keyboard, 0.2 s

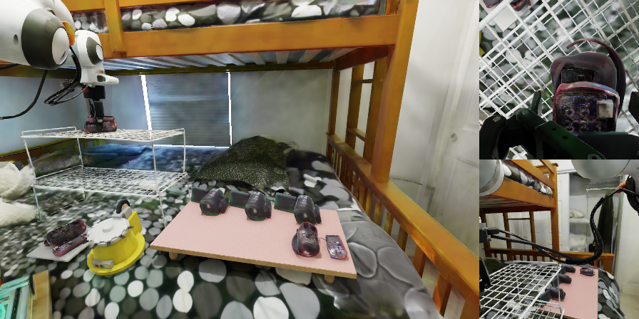R -559 150 930, -2 100 -8, -61 6 79, 88. Camera 509, -1 30 95, 100 2 0

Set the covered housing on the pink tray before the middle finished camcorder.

> x40
